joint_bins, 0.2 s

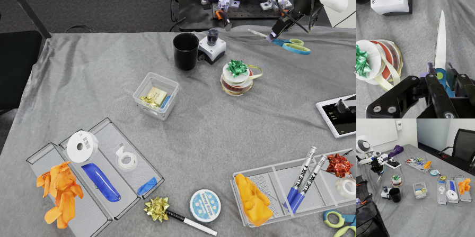R joints -8 1 18 -159 -48 147 12, 345 9 108, 0 -40 -91, -66 69 -31, 21. Camera 908 -279 634, -46 -2 -89, 0 100 -2

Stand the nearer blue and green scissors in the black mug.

117 118 118 129 138 122 160 0
